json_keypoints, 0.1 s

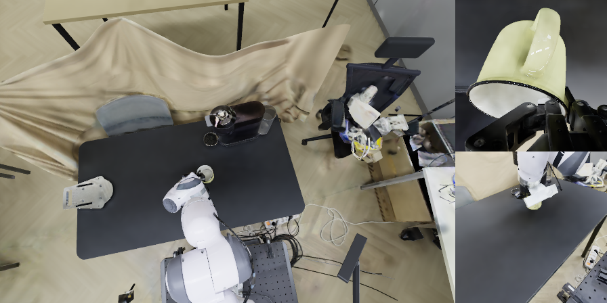R 589 54 104, 53 -29 -79, 24 95 -19, 11. Camera 312 -68 1258, 31 -5 -95, -15 -99 0
{"arm": {"points": [524.9, 89.0, 199.1, 585.2, 39.1, 106.9, 592.7, 68.6, 101.0]}}

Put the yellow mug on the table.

{"arm": {"points": [470.6, 83.2, 196.8, 534.5, 45.4, 102.0, 538.2, 64.8, 98.9]}}
